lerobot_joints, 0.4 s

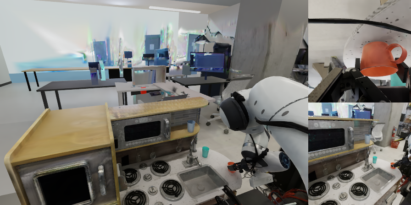R joints -12 69 -28 -94 129 135 -134, 576 -386 32, 69 0 -73, 1 100 0, 57. Camera 6 306 720, 90 -27 -33, -29 -96 0
{"j1.pos": -12.3, "j2.pos": 69.3, "j3.pos": -28.2, "j4.pos": -93.9, "j5.pos": 128.7, "j6.pos": 135.5, "j7.pos": -134.5, "grip.pos": 65}

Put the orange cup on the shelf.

{"j1.pos": -10.3, "j2.pos": 63.7, "j3.pos": -28.6, "j4.pos": -99.3, "j5.pos": 127.7, "j6.pos": 136.2, "j7.pos": -134.5, "grip.pos": 20}
